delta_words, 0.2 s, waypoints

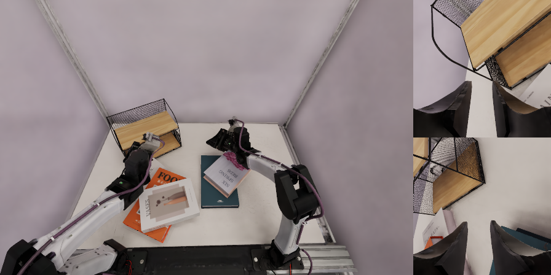R 43 685 547, -64 33 70, 66 70 28, 27. L -284 602 423, -36 21 91, 77 62 15, 28. Camera 836, 3 77 64, 100 -3 0

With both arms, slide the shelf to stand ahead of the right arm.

R left 30 up 33 away 7 tipaway 10 cw 6 tipright 7 open 1 L left 15 down 9 near 4 tipaway 8 ccw 4 tipright 8
